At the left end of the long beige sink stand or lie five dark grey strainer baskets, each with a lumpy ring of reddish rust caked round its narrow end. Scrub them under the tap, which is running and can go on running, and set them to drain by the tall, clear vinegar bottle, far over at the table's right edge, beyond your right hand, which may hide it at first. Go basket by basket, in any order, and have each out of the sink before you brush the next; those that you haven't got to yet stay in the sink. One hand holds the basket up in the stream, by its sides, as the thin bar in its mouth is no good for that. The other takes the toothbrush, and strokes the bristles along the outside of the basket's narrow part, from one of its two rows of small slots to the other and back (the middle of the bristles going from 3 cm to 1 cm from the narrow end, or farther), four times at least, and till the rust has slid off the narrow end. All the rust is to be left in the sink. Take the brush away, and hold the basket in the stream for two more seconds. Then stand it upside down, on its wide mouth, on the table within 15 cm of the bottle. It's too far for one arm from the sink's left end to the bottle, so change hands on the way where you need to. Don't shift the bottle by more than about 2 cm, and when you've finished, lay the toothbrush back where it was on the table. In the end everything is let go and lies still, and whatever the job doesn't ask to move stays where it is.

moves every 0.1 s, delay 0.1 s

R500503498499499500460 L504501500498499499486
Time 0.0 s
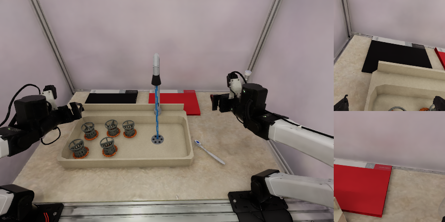C541 R563601395482524595598495520091 L402612380499533594598480508092

R499505496498498499460 L508503501495499499486
R498512490495496498460 L517506503489497498491
R496517485493494497484 L525505505485495496500
R496524479490492495490 L531500507482493494500
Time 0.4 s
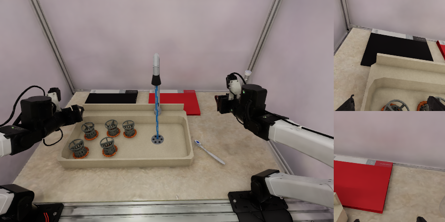C541 R562603394481527594597495522042 L406616380500541591598481509078

R495530475487490494500 L531502505480490493500
R494535473485488493500 L529508503477488494500
R493538471484487492500 L529512501476488495500
R493540470484487492500 L528513499475488495500
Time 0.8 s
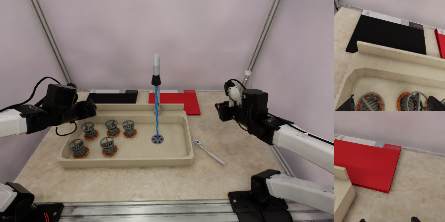C541 R561611387474538589595493531037 L418617383500559581596478516078

R494540470483487492500 L528513498475488495500
R494540469483487492500 L528512497475488495500
R494539469484487492500 L530512495474488495500
R494539469484487492500 L532513493473490495500
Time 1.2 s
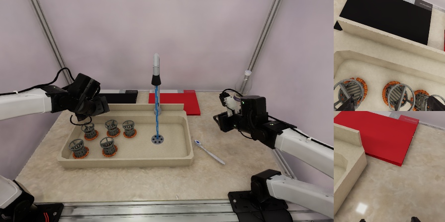C541 R559621379467553578590493543037 L429621386496576565593479530078

R494539468484487492500 L533513492473490495500
R494537468484487493500 L533513490472491494500
R493537468484486493500 L533513489472491495500
R492536468484486493500 L531512488472492495500
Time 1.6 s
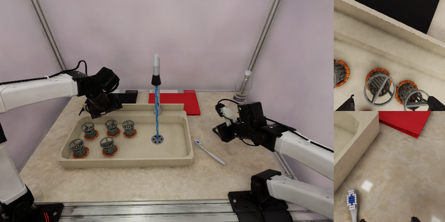C541 R559632371464566566585494552037 L440625388497589545589482542078

R492532471486487494500 L528510486474493496500
R493528474488489495500 L522508484477494497500
R495522479490491496500 L517506483480494498500
R496518483492492497500 L514503484483495499500
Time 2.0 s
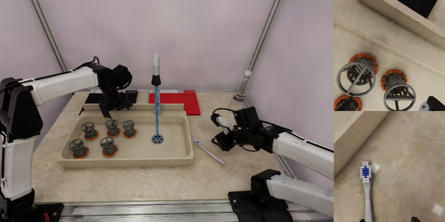C541 R558641364462576553579496561037 L450629389500597525586487550078

R496514486493493497500 L512502485485496499500
R496513487494494498500 L510501486487497499500
R496511488494494498500 L508501487488497500500
R497509490495495499500 L506500488491498500500
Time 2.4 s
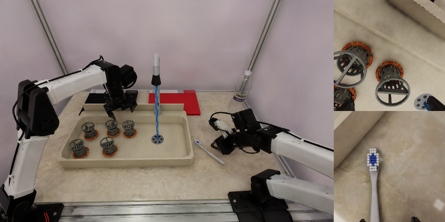C541 R557644361462579548576498565037 L454631389502599514584491554078

R497509490496495499500 L506500489491498500500
R497509490496496499500 L506500489491498500500
R497509490496496499500 L508499491492498500500
R497506492496496499500 L505500491493498501500
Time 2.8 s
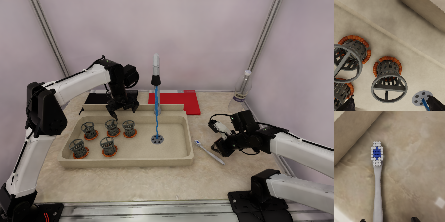C541 R557646359462581545575499566037 L456631389503600509583493556078

R497505493497497499500 L501499489494499501500
R498504494497497499500 L499498488495499502500
R498502495498497500500 L500496490496500501500
R498502495 L500496491497499501500
